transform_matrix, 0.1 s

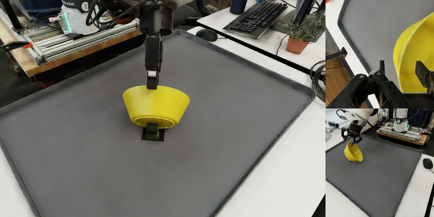R 624 -121 165, 44 -46 -77, -55 54 -64, 50. Camera 920 -354 475, -52 46 -72, 66 75 1
matrix: -0.711 -0.548 0.441 0.624 -0.703 0.543 -0.459 -0.121 0.012 -0.636 -0.771 0.165; gripper: 0.050

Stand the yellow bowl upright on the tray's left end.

matrix: -0.711 -0.545 0.444 0.635 -0.703 0.547 -0.454 -0.125 0.005 -0.635 -0.772 0.155; gripper: 0.010
